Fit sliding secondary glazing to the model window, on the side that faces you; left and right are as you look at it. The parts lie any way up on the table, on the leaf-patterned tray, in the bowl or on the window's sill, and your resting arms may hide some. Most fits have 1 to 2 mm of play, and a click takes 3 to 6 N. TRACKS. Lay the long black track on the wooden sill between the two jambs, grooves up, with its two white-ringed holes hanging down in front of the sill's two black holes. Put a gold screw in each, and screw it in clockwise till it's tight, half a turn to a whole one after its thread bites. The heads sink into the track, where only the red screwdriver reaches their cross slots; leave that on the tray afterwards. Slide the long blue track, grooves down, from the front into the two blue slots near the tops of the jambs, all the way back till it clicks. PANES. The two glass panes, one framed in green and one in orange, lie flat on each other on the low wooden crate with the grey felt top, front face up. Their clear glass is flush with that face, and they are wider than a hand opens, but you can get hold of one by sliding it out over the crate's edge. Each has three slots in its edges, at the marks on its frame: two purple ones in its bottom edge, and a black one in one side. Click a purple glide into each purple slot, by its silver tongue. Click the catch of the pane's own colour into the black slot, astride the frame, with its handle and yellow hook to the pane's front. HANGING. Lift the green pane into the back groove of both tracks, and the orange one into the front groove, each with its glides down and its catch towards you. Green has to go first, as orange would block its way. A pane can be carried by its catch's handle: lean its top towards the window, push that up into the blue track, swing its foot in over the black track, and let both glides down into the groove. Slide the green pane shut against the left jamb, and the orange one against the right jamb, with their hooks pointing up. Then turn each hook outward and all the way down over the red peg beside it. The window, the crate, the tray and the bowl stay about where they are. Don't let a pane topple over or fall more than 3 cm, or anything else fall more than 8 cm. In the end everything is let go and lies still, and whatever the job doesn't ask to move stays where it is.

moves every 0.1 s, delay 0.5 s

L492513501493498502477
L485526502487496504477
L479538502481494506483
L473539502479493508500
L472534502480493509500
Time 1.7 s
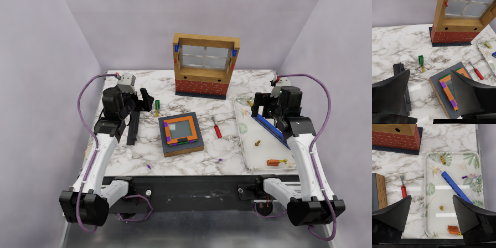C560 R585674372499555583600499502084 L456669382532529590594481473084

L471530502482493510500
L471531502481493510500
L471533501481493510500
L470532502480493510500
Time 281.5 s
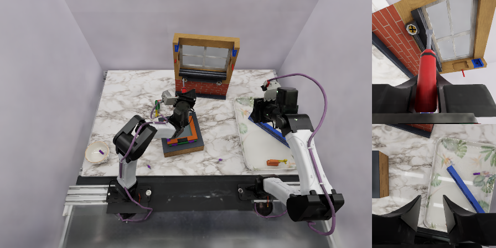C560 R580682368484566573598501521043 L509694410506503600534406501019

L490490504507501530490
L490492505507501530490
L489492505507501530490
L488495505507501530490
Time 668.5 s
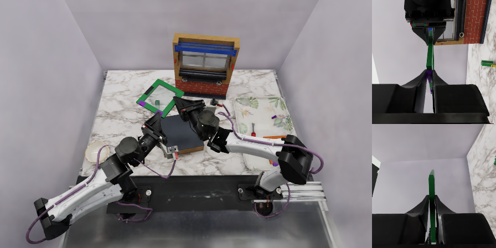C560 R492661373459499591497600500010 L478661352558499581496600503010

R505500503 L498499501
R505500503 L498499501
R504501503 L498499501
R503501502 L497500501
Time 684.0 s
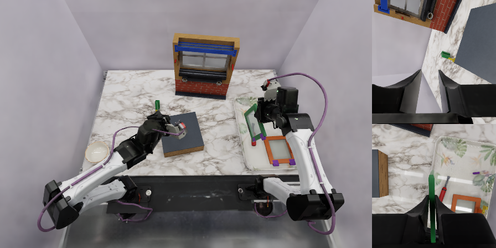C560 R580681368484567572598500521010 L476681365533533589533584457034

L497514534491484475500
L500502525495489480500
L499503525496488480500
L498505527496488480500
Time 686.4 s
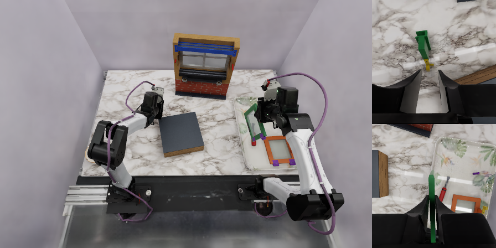C560 R580681368484567573598500521010 L462726400508566575598507484034

L498491511502498497500
L499489510503499498500
L499488509503499498500
L499489508503499498500
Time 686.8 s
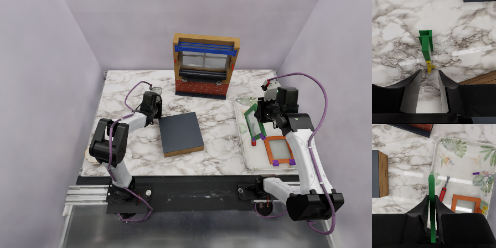C560 R580681368484567573598500521010 L460728401507567574599503488034

L499489508503499498500
L499490507
L499492505
L500495503
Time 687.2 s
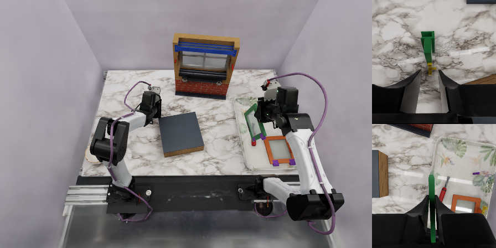C560 R580681368484567573598500521010 L460729402507567574600501490034

L500497501
L500498500
L500498500
hold
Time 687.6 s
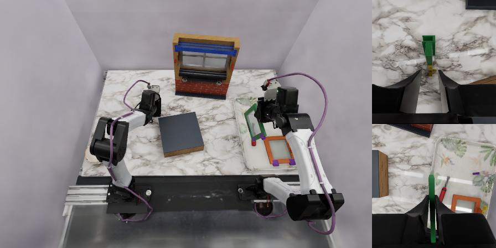C560 R580681368484567573598500521010 L460727404507566575600500491034

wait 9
L500503506
L501507511
L501510514
L501514515
L501519511497501501500
L501519507497501501500
L501517507497501501500
L501516506497501501500
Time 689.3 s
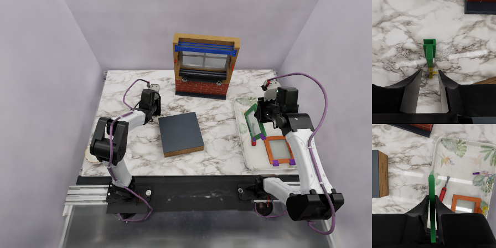C560 R580681368484567573598500521010 L460726405507564576600499491034

L501517508497501501500
L501517507497501501500
L500516504497501502500
L500515501498501502500
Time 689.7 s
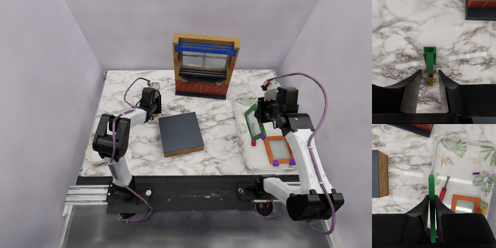C560 R580681368484567573598500521010 L460727409507564577600499492034

L500513500
L500513500
L500514499497501502500
L500513498497501502500
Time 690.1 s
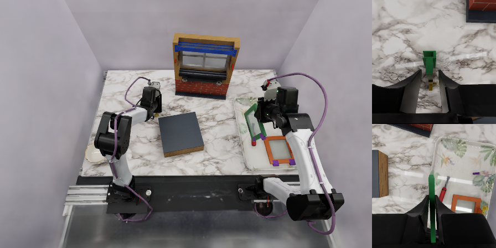C560 R580681368484567573598500521010 L460729411507564576600498492034

L500509498
L500503499
hold
hold
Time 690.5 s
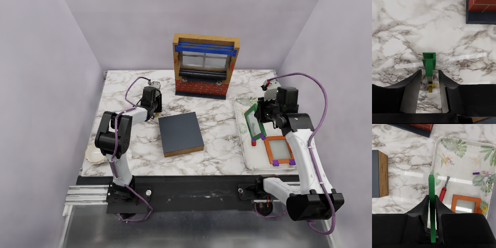C560 R580681368484567573598500521010 L460729412507564577600498492034

L500500500500500500466
L501500500500500500466
L501500500500500500479
L501500500500500500489
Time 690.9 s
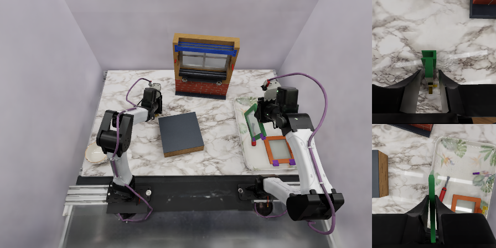C560 R580681368484567573598500521010 L460732411507566575600499491034

L500500500500500500489
L501500500500500500489
hold
hold
